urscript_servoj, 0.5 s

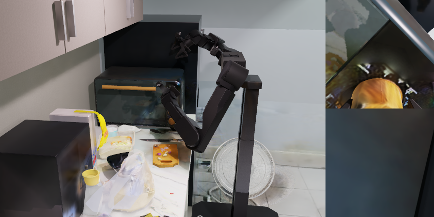R joints -106 77 75 -140 -76 -31 81, 341 -288 463, 77 2 -63, 35 -85 40, 99. L joints 28 -20 -44 109 92 -8 -43, 334 -77 270, 0 -100 0, -72 0 70, 42. Camera 134 1776 839, 13 -93 -34, -99 -14 0
servoj([-1.8556, 1.3419, 1.3135, -2.4510, -1.3189, -0.5477, 1.4197]) # right
rq_move(2) # right
servoj([0.4850, -0.3541, -0.7601, 1.8989, 1.5973, -0.1390, -0.7500]) # left
rq_move(147) # left

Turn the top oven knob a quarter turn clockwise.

servoj([0.5310, -0.3583, -0.7333, 1.8043, 0.9616, -0.6749, -0.4719]) # left
rq_move(173) # left
